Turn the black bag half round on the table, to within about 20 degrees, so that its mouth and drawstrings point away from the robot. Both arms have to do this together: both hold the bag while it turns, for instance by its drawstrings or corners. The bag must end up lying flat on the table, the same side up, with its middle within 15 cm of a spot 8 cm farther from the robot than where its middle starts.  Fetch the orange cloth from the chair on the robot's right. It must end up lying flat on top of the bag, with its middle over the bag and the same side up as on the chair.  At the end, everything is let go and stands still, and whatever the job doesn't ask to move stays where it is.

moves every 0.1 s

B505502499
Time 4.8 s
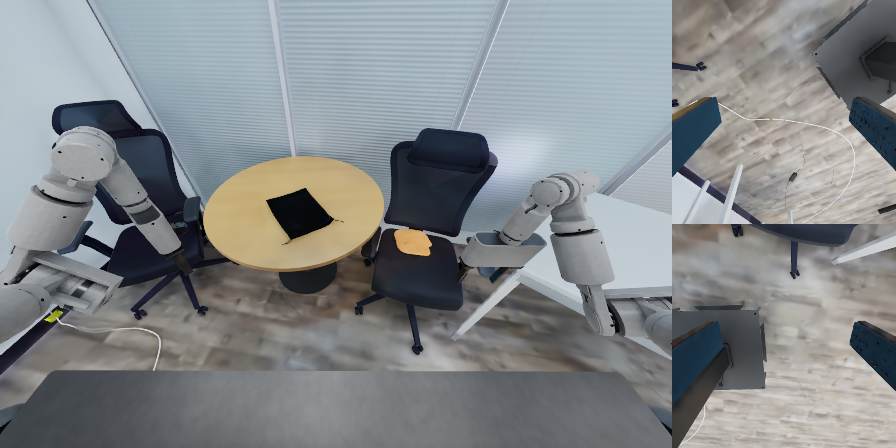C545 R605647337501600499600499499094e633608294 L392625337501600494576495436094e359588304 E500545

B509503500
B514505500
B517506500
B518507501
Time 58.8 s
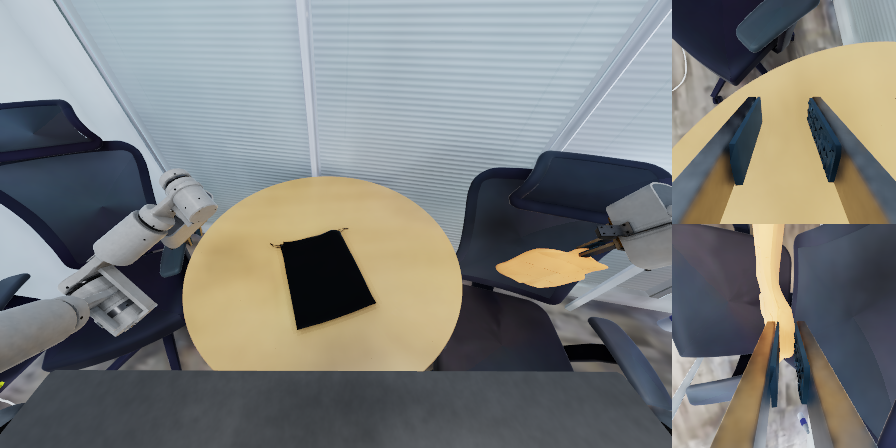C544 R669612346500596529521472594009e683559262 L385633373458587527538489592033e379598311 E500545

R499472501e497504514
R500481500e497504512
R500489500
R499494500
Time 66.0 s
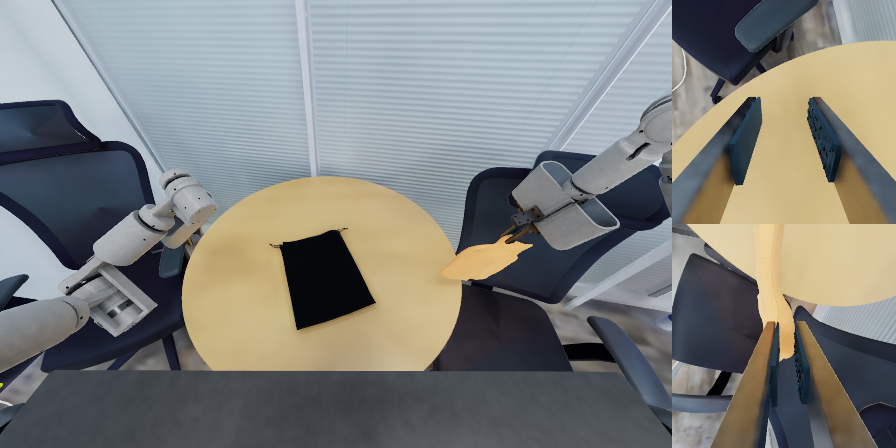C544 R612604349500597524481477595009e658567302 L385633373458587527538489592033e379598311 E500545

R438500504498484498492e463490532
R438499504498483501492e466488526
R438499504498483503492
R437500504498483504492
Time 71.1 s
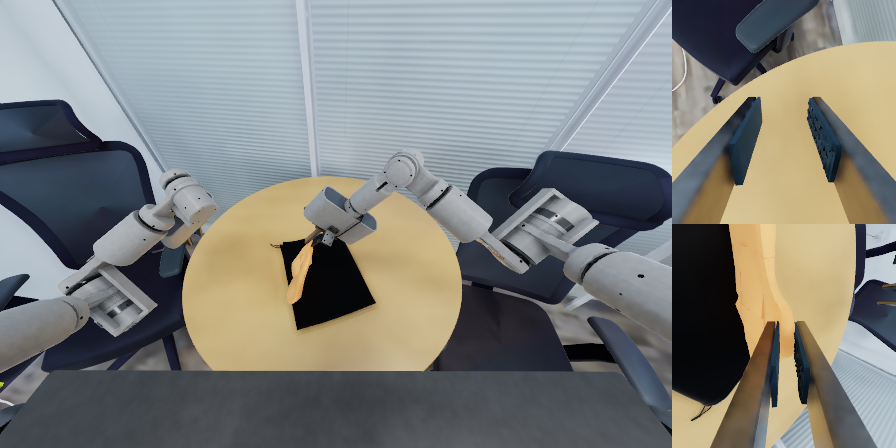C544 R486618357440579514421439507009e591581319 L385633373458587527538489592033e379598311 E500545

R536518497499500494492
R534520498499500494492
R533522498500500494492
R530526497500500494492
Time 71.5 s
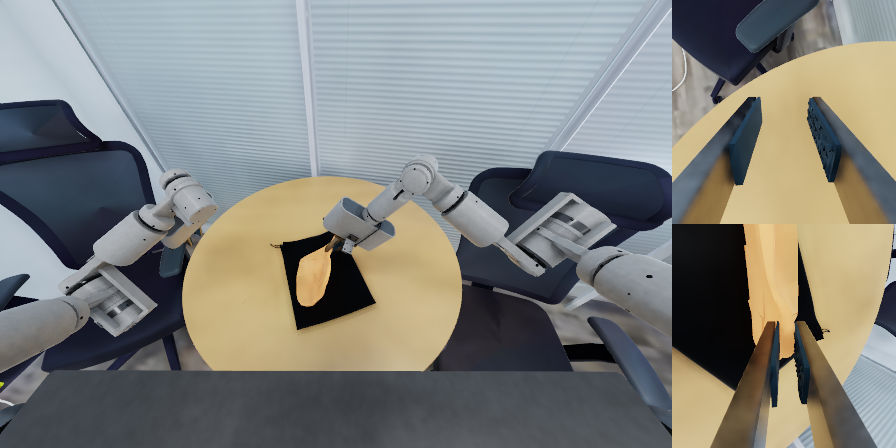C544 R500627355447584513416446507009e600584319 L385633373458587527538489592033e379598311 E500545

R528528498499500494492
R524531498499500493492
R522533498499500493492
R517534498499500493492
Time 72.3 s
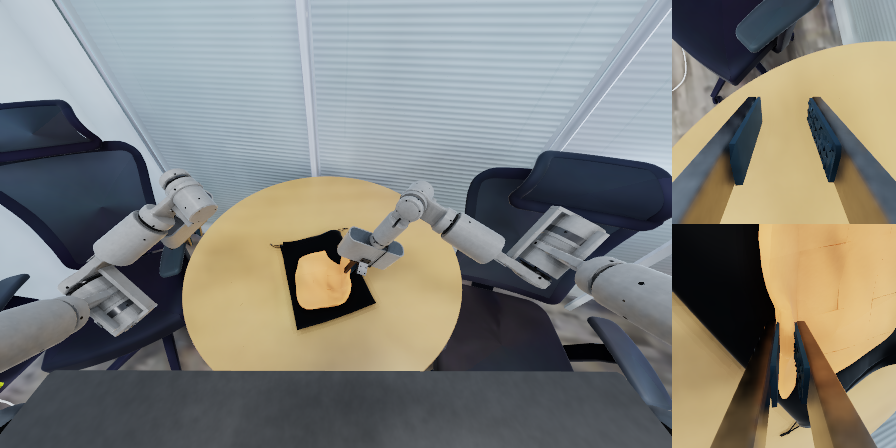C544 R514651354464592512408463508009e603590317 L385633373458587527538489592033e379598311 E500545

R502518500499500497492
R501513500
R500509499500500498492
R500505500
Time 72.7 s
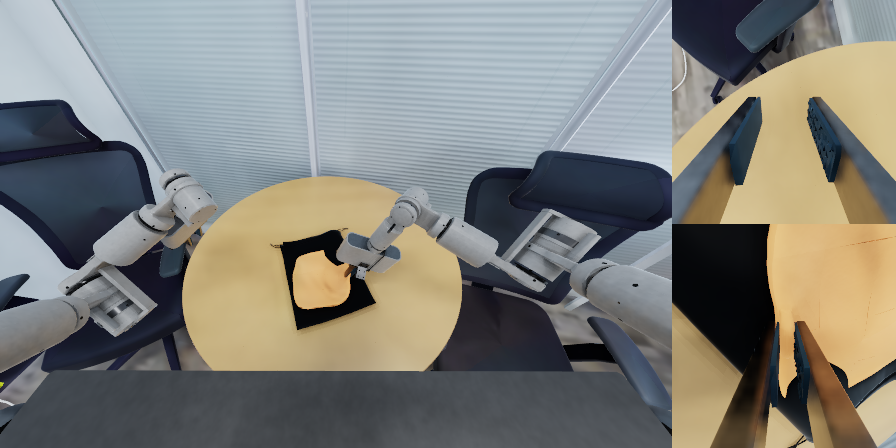C544 R514656354466594511407465508009e601591316 L385633373458587527538489592033e379598311 E500545

hold
hold
hold
hold
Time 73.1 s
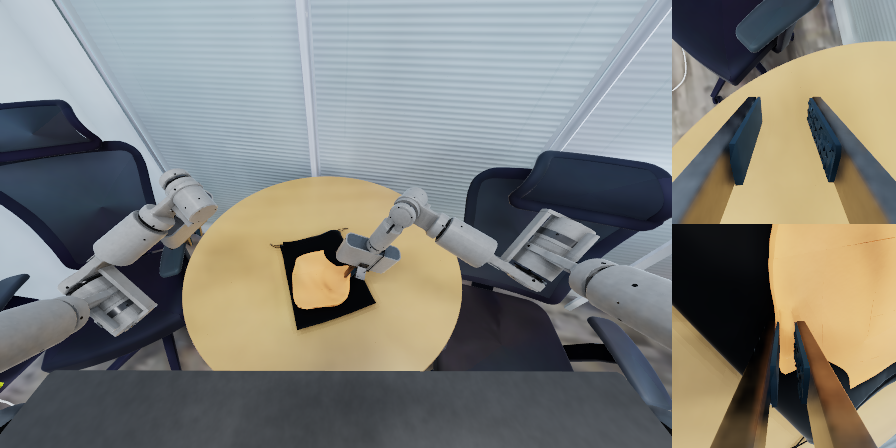C544 R514657354467594511406466508009e601591316 L385633373458587527538489592033e379598311 E500545

R500500500500500500524
R500500500500500500524
R500500500500500500517
hold
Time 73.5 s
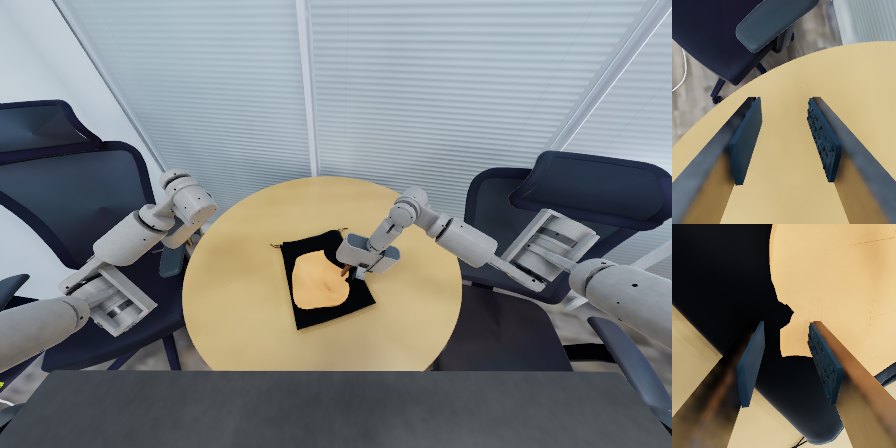C544 R514657354467594511406466508031e601591316 L385633373458587527538489592033e379598311 E500545

hold
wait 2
R503494499
R506488499
R514479499
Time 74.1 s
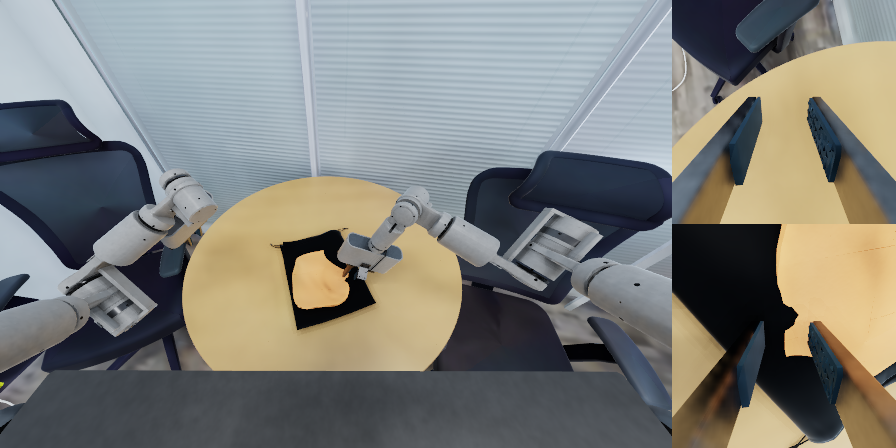C544 R516654353467594511406466508031e603590317 L385633373458587527538489592033e379598311 E500545

R521471499
R532464498
R539459497
R545461498
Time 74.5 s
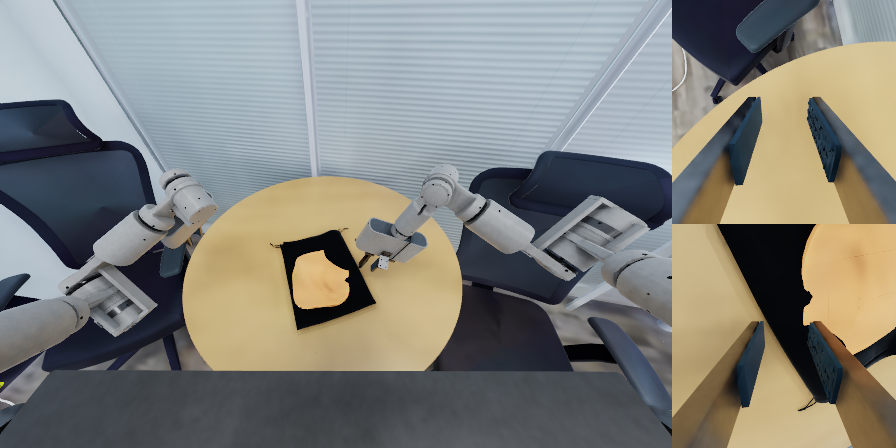C544 R530639352467594511406466508031e615584318 L385633373458587527538489592033e379598311 E500545

R547463497
R544468497
R540472498
R532477498
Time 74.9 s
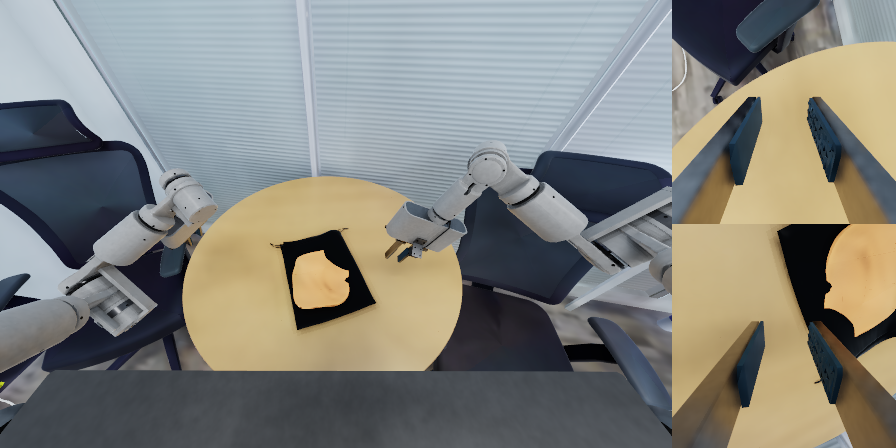C544 R547626351467594511406466509031e629577317 L385633373458587527538489592033e379598311 E500545

R525481498
R517488498e512498496
R512492499e507500497
R506496500
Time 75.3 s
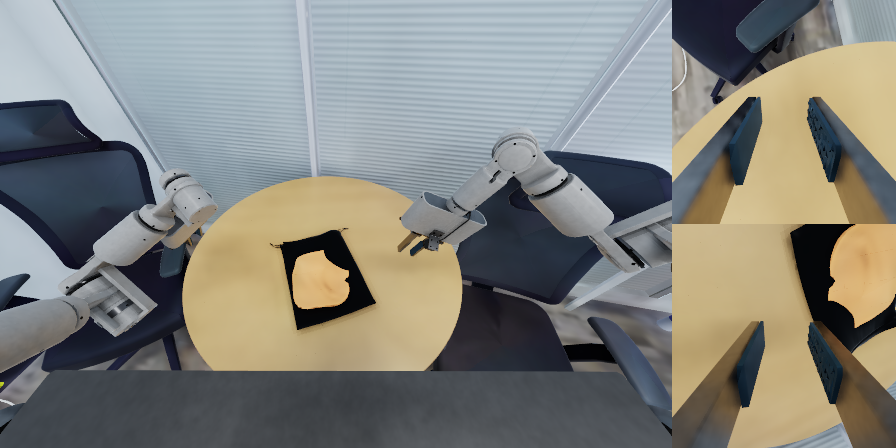C544 R553620351467594512406466509031e634574315 L385633373458587527538489592033e379598311 E500545

R502499500
hold
hold
hold
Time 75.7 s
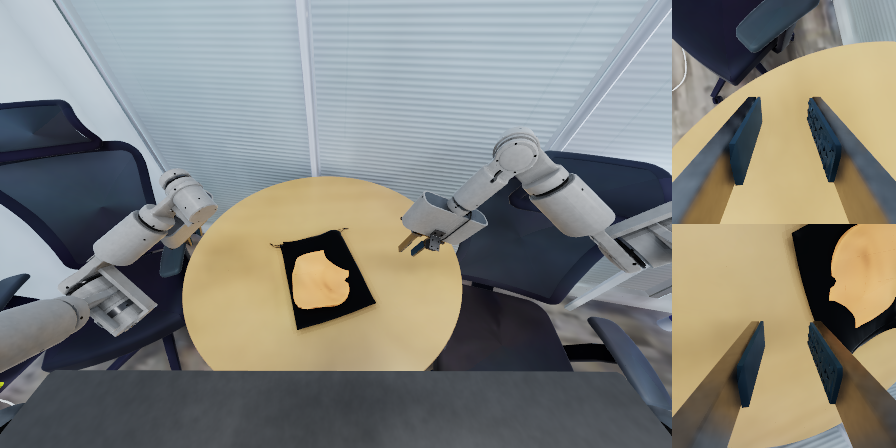C544 R554620351467594512406466508031e634574315 L385633373458587527538489592033e379598311 E500545

hold
hold
hold
hold
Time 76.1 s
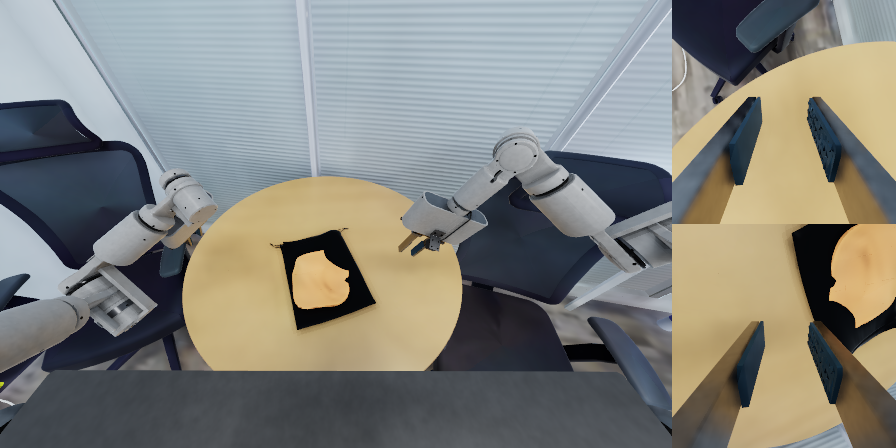C544 R554620351467594512406466508031e634574315 L385633373458587527538489592033e379598311 E500545

hold
hold
hold
hold
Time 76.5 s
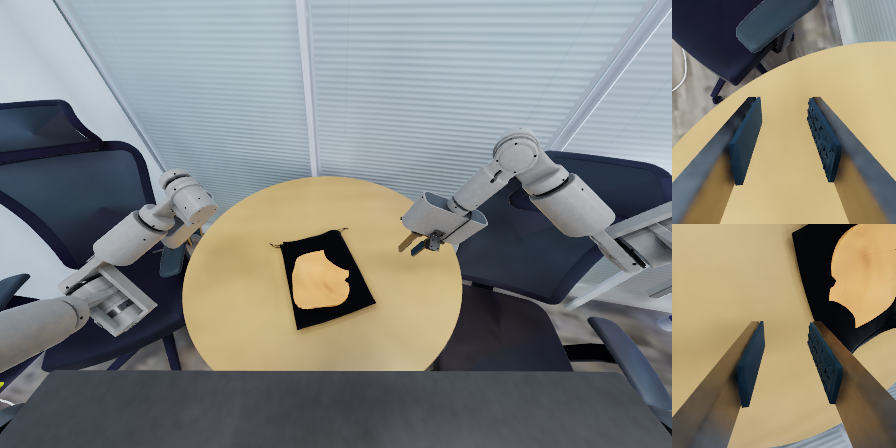C544 R554620351467594512406466508031e634574315 L385633373458587527538489592033e379598311 E500545

done
